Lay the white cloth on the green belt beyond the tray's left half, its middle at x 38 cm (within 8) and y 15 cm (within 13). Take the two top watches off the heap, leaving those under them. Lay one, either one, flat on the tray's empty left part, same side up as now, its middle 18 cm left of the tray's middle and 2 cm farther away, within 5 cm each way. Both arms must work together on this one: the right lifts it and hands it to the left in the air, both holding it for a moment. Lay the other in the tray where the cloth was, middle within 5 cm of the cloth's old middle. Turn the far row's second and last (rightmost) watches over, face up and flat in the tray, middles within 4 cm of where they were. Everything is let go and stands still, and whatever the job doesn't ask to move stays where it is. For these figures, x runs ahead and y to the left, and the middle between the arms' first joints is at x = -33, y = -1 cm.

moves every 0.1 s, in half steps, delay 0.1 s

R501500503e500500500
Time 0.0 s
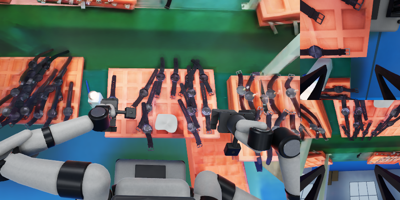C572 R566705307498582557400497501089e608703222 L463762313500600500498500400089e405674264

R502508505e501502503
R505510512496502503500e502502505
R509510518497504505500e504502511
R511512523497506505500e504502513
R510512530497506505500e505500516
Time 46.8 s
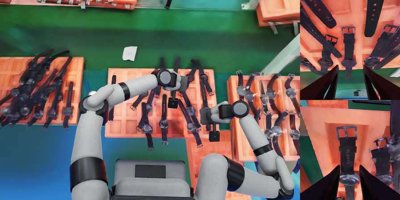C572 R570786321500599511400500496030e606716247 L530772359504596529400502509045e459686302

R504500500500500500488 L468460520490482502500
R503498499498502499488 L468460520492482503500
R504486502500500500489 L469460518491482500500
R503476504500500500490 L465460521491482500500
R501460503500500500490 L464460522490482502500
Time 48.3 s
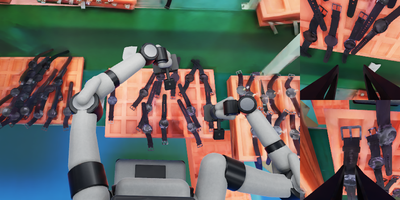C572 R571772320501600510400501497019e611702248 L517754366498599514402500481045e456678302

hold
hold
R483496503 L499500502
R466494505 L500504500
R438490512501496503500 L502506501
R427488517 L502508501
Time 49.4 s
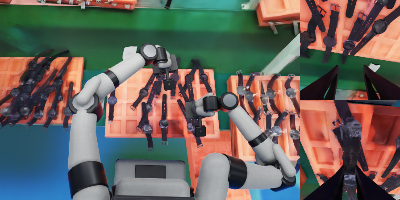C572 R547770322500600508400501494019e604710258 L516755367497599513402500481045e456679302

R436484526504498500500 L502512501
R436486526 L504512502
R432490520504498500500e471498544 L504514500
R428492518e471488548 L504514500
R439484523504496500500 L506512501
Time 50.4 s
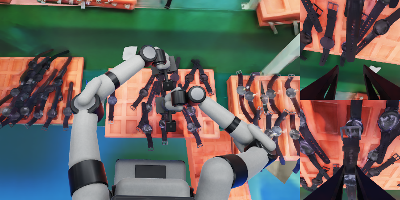C572 R520767326498600508400499490019e594709274 L516759367497599514402500481045e457681302

R513496515 L505530498
R506502505 L505526498
R504502506e503468508 L505524498
R503502504e502462510 L505522498
R506496505 L504520497
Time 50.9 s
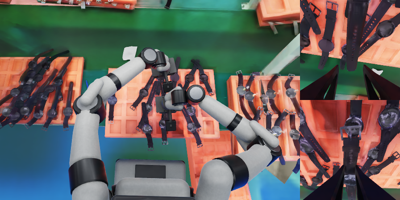C572 R521766327499600510400500491019e594703275 L516764367498599514402500481045e458684303

R503498504 L503518499
L503518499
L503518499
Re499474506 L505514498
Re499476506 L505510498502500501494
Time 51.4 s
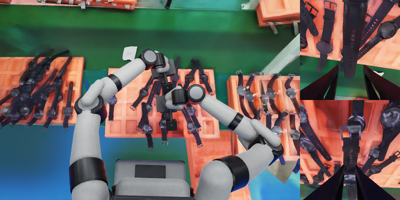C572 R521766328499599511400500492019e595701276 L516767367498599514402500480045e458685303

L505506498502500501494
L505506498503502499488
L503504499501502498488
L502504501500500500488
L503502499500500500488
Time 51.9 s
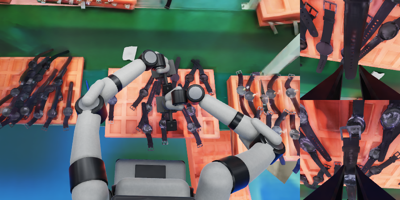C572 R522766328499599510400500492019e595699276 L516767367498599514402501481025e458685303

L503502499500500500488
L500502500500500500489
L500502500500500500490
L501502498500500500494
L501502498500500500494
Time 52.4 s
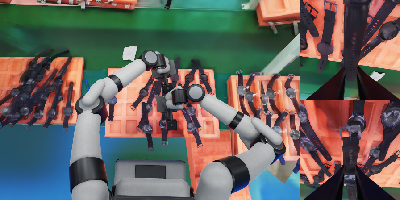C572 R522766328499599511400500492018e595698276 L516767367498599514402501481019e458685303

L500502500500500500494
L500502500500500500504
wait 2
R498500499500500500523
R498500499500500500523
R498500499500500500515
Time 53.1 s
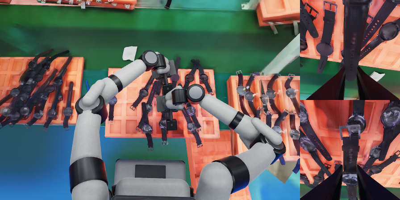C572 R522765329499599511400500492038e595698276 L517768367498599514402500481019e459685303

L499496502
L498496504
L498498504
hold
R501492498
R501482498
R506464501
R513450502
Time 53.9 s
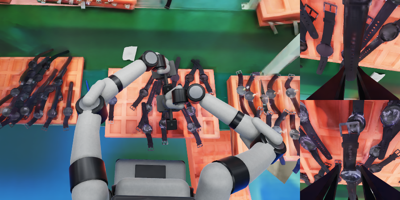C572 R522763328499599510400500492039e595696276 L517768367498599514402500481019e458686303

R543462504e519448485 L481502502
R566478506e527450473 L464504504499502502500
R555488505 L470504505
R552498499 L452506507501504503500
R560500501 L436510506
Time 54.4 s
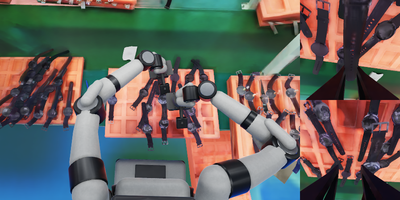C572 R532758329500599511400501492039e600688272 L513769367499599514401501483019e456685302

R572504505 L424510509500504504500
R571510511499500497500 L419512509499504506500
R563510516500496500500 L427510508498506504500
R560508519 L430508510
R552514530502494501500 L423510511501502503500
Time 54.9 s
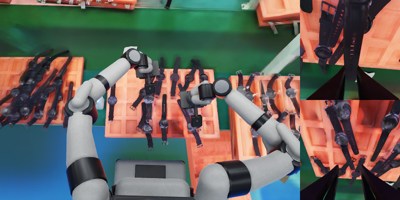C572 R548759332499599512400500490039e602686268 L496772369497599514401498488019e450685301

R546520543502490501500 L417512510500504504500
R538520546504490502500 L425510507
R524520546503486504500 L433510509499502502500
R528522552503484504500 L439514510500504500500
R527522549503488504500 L446518504
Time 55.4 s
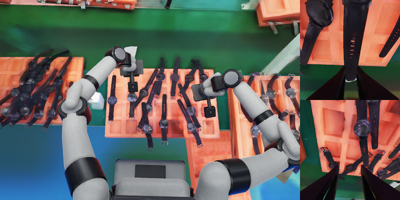C572 R561763345499599515402502480039e600692272 L479774372495599515400496492019e446685300

R521522547503486504500 L464526500
R523524547503486504500 L482530500497500501500
R521524544500488504500e469544527 L492530498
R504522520497492505500e482508518 L504520497
R503512517499492502500 L508516497
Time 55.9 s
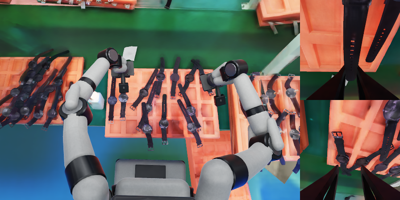C572 R568768355496599516404500472039e595702277 L471781373493599514401494491019e446688300

R513502529504494502500 L507514499
R511502528504496502500 L502514501
R507502521502496501500e492462516 L501514498
R504502518502496501500e492456516 L504510497
R510492521 L505508498
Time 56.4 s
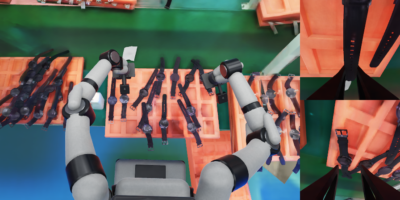C572 R570772359494598516406500466039e592699281 L472784373493599514400494492019e448690301

R510490521504498500500 L503508499
R502496514 L503506499
R499500511e488470514 L503506499
R502502510500498500500e486464515 L502504501
R500492513501498503500 L502504501
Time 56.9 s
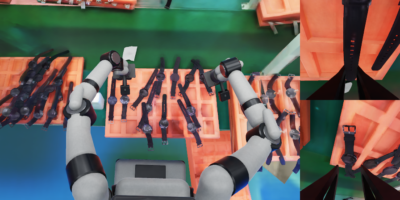C572 R573773361495598517406502465039e590694283 L472785373493599514400494492019e448691301

R495486515
R496492507
R496498503
R496498503
R496498503
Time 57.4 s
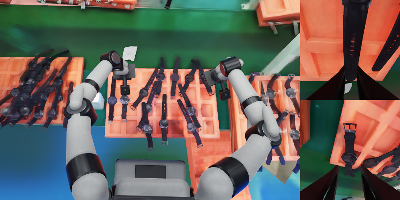C572 R573771363494598518406501465039e589692284 L472786373494599514400495492019e449691301

hold
hold
hold
R499510502 L500500500500500500515
R501522503 L500502500500500500515
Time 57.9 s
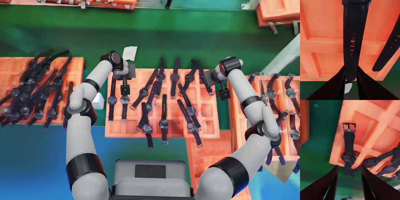C572 R572771364494598519406501465039e588693284 L472786373494599514400495492021e449691301

R501544503 L500500500500500500511
R499562502e474508516
R497560496e474502516 L498496499
R495536497 L498490499
R492512507 L498480499
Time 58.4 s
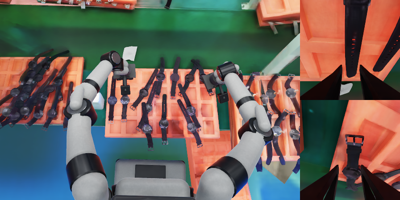C572 R574783364495598518406501465039e584694287 L473786373495599513400496492032e448691301

R491510504 L497470501
R500512500e487484507 L490462502
R503510499e487480509 L487462498
R498502499 L492462494500500500500
R493500505 L495460493499498497500
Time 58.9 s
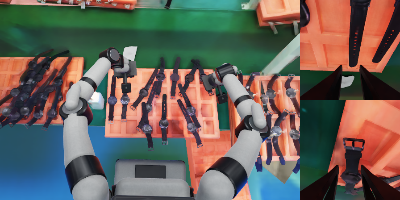C572 R573785364494598519407501464039e582693289 L475777372497599514400498492032e445687300

R495504502 L495462488497494492514
R496508498e488490505 L496464485496494487514
R498506499500500500494e488486505 L497466479493492483509
R497498501500500500494 L500466478494490481500
R496498500501500503488 L503466477495492479500
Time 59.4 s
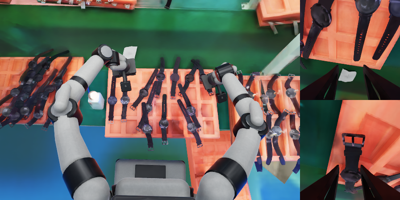C572 R573785365494598519406501465034e580692290 L477768368511599509402512486045e438682297

R496500498499500502488 L503468477493492479500
R499498497499500502488 L504466479493492479500
R501494498500500500488 L506466479495492479500
R503486499500500500489e496480503 L509464478494492477500
R504478502500502500490e496476503 L507466477494492477500
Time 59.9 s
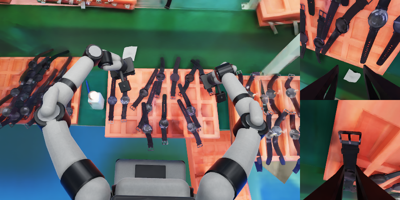C572 R572785364493598518407500464018e580690290 L481759363531595506407531478045e431678293

R507458508503502499490 L503468477493490479500
R504448506502502501494 L505466476493492479500
R509434504501502498494 L507466477493492479500
R513432500501502498494 L507466477495492479500
R510456498501500498504 L502482483497494487500
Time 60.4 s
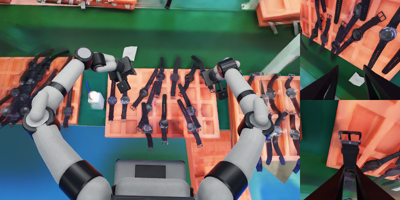C572 R571772366492598520407499464018e581684289 L484750358549587503417548470045e426676289

R512482499 L496496494
R507500495 L496502498
R504506493 L497502496
R504504496
R504504496 L497502496
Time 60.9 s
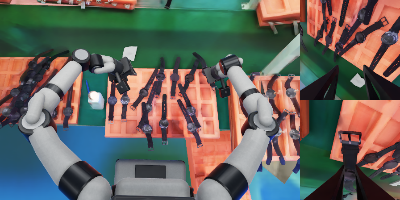C572 R572769366492598521407500464018e582681288 L484750357551586503418549469045e424675288

R504504496
R504502497
hold
hold
hold
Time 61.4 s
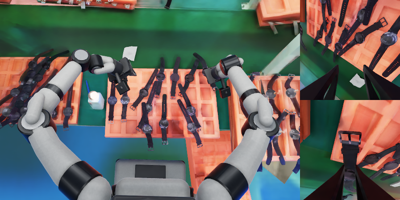C572 R573769366493598520406500465018e582681288 L484750357550586503418549469045e424675287

R495498497497504505500 L505498498497500496500
R487494494495508511500 L511496496496498494500
R479486489489514521500 L521494493496496489500
R471476490487518530500 L528494489496496485500
R469472491486520533500 L530494486496494482500
R465474489486520533500e513518496 L526498484494494481500
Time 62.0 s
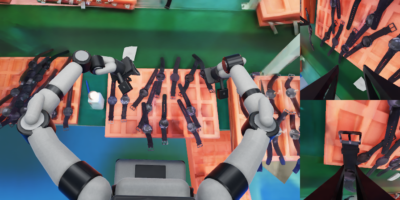C572 R567766362477597512405481476018e583682288 L489747356559580504425557465045e423675287

R466478487486522533500e519524494 L526498484494494481500
R468482484484520532500 L527496487494494481500
R476484481483520530494 L528494485494494481500
R469480487487522531495 L528496485494492481500
R469474491487522531495e516518490 L528496485494492481500
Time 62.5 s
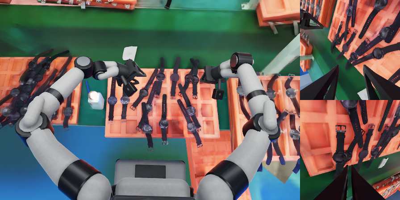C572 R558761359452587506412452497000e585685287 L497744352572569504438567458045e421677286

R500500500500500500500 L500500500500500500500
R500500500500500500500 L500500500500500500500
R488492501499504506500 L505500498
R491492504499504506504
hold
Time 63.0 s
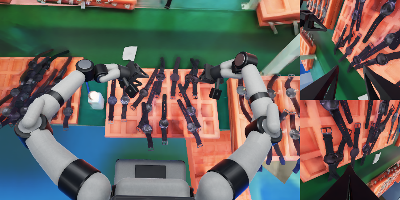C572 R556759358447585506415447502000e587686286 L498744351574567504441568457045e420678285

R500496504e493490505
R500498504e494490504
R496494507
R494494508
R498496504
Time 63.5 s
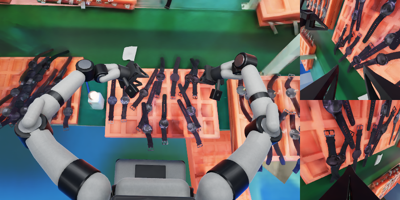C572 R557760357448585505415448503000e587685286 L498744351574567504441568457045e420678285

R498496504
hold
hold
hold
hold
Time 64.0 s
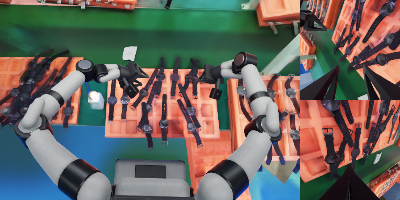C572 R557759358447585506415447502000e586685286 L498744351574567504441568457045e420678285

R502508501502500492534
R501514503504502484534
R502524501506504474525
R503526504508502466506
R509524504509504464500
R506520505508504470500
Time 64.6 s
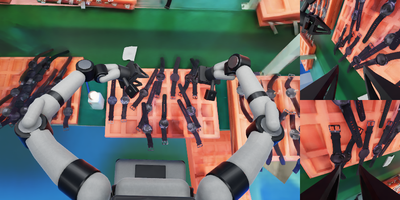C572 R557765360469594512405468502033e587682285 L498744351574567504441568457045e420678285

R505516503505502476500
R507510499503502486500
R501508498503502490500e507502495
R501510498502502487500
R504514496503502486500
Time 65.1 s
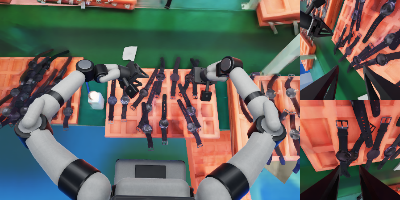C572 R557767361484597517401483502033e587680285 L498744351574567504441568457045e420678285

R502516496503502486500
R501518494500502487500
R504512497501502489500
R499504497
R494500495
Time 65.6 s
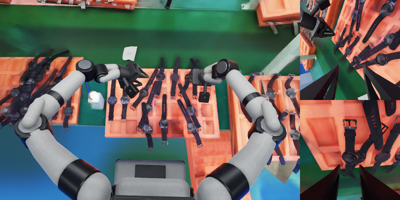C572 R558770361493598520400493503033e587680284 L498744351574567504441568457045e420678285

R497500496
R497502496
R500504496
R498502495
R497502496
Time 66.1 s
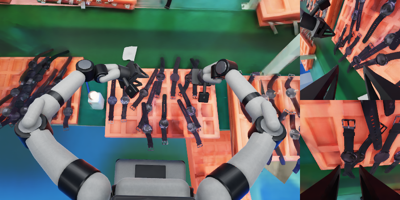C572 R558770361494598519400493503033e587680284 L498744351574567504441568457045e420678285

hold
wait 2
R500512500
R501524498
R496546498
R498566495
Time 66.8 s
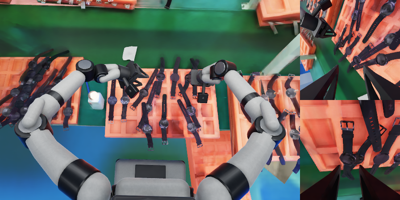C572 R558774361494598520400493503033e586682285 L498744351574567504441568457045e420678285

R497558492
R496540496
R497524501
R499518502
R498516499
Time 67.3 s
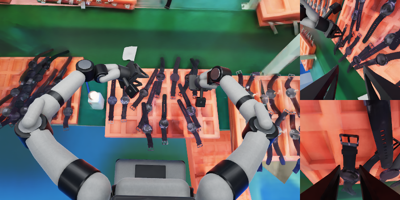C572 R557783360494598518400494503033e585687286 L498744351574567504441568457045e420678285

R500514500
R499510502
R501508503
R498506504
R498506504
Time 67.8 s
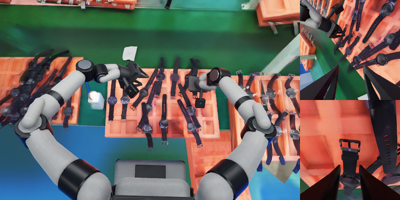C572 R558785359494598518400494502033e584689286 L498744351574567504441568457045e420678285

R499506502500498500494
R499506502500498500494
R497506501500500500488
R495506502499500502488
R493506501499500502488
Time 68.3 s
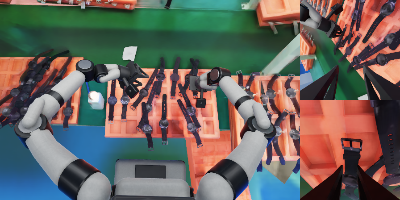C572 R559785360495598518400494503019e584689287 L498744351574567504441568457045e420678285

R491504500501498503490
R492504498501498503494
R496506498500500500494
R498506499500500500494
R498504499500500500504
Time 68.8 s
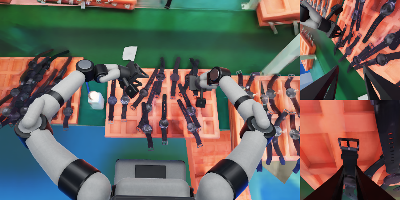C572 R558785360495598518400494502019e584688287 L498744351574567504441568457045e420678285

R498502499
R498498499
R498488499
R500480500
R501460503
R509446504
R515428505
R513424502
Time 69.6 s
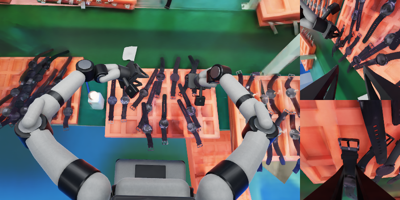C572 R556777361493598519400492502019e585685286 L498744351574567504441568457045e420678285

R513450500
R512478499e511492492
R509494496e510502494
R508500493
R510496498
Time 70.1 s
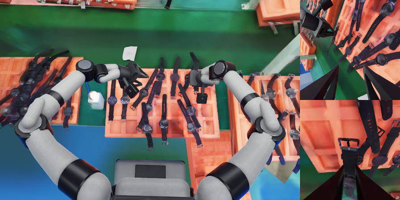C572 R557772360493598518400493502019e587682284 L498744351574567504441568457045e420678285

R509492500
R506494501
R504496502
R502496501
hold
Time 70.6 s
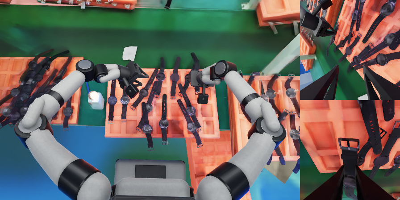C572 R558772360494598518400493502019e587682284 L498744351574567504441568457045e420678285

hold
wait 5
R496496498498502508500 L504498497499500497500
R493492496496504513500 L506496496498498495500
R486484493493510523500 L514494494498496490500
R478482487490514533500 L521492493497496487500
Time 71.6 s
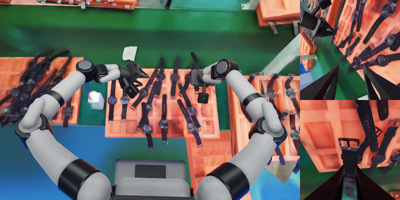C572 R555769359487598516401486504019e588681284 L500744351577564504444570456045e420679285

R482480487489516535500 L521492493496494487500
R485484486487514534500 L520494492496494487500
R481484484487514536500 L521492490496494487500
R479482485488514537500 L519496489496494487500
R480482486488516537500 L519498489496496487500
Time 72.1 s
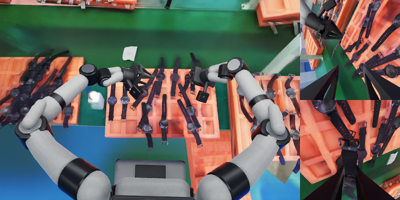C572 R550762356460591510411458518019e590682282 L506741349584555506454575452045e419681285

R482482487488516537500 L519498489496494487500
R482482487488514537500 L521496490496494487500
R482482487489514535500 L521494488496496487500
R479482487489516535500 L521496490495494488500
R480480486487516536500 L523496489496494487500
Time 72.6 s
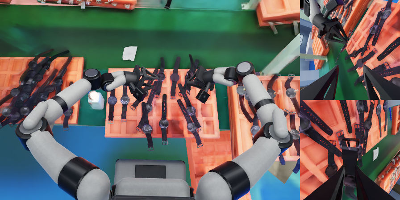C572 R545756354435576510430436532019e593684280 L511740347589545508465578448045e419683284

R481480484487514536500 L521496488496496487500
R480482486488514537500 L519498489496496487500
R482484487488516537500 L521496488494496486500
R483484485487514536500 L523494489494494486500
R481482484487514536500 L523496489496494487500
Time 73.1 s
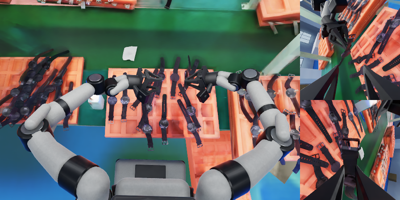C572 R540749352416553513457422546019e595686277 L515738345593535510477579444045e419686284

R478480487488514537500e513522482 L524496487496496487500
R480482486487514536500e514524480 L521496488496496487500
R483486485487514536500 L524494487496496487500
R484480487487514534500 L526494488496496487500
R482478487489514535500 L526496488494496486500
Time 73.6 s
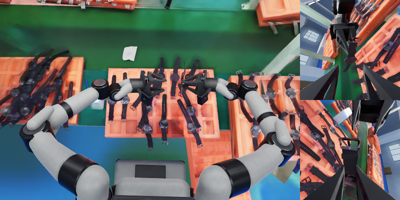C572 R535742349406527519488418557019e597690274 L520736343596524513488580441045e419689284

R486486488491512527500 L527496487494496486500
R490498488490510520500 L529496487495496488500
R496500496495506511500 L535496488497498492500
R499504502497504505500 L534496490
R501506503 L531496491499500497500
